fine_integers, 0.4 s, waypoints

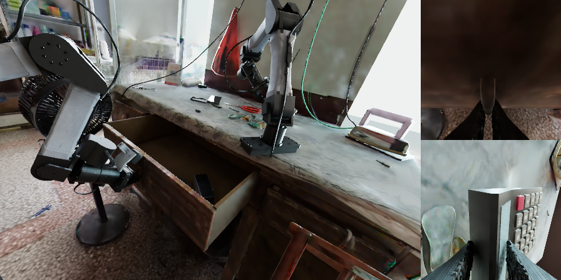R 271 -559 348, -44 -52 -73, -58 -46 67, 34. L 125 14 76, 42 -71 -56, -86 -51 0, 9. Camera -391 -21 498, 82 -35 -44, -32 -94 15
27129,-55939,34810,21948,-9872,-2547,3375,12469,1373,7555,21163,-12011,11174,893

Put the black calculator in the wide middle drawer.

31225,-47619,35368,23852,-3719,214,0,12486,1346,7555,21146,-12029,11168,0
